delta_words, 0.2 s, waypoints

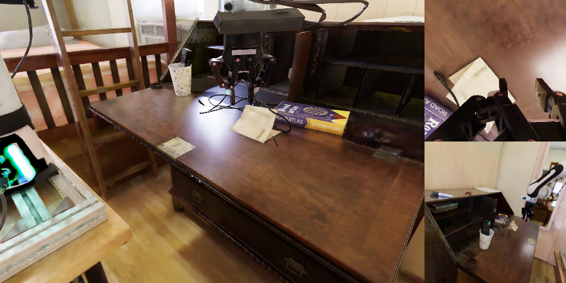R 63 173 515, 3 100 2, -99 4 -12, 34. Camera 284, -1 48 88, 100 2 0

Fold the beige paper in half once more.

R right 24 down 19 away 3 cw 14 tipright 1 open 1
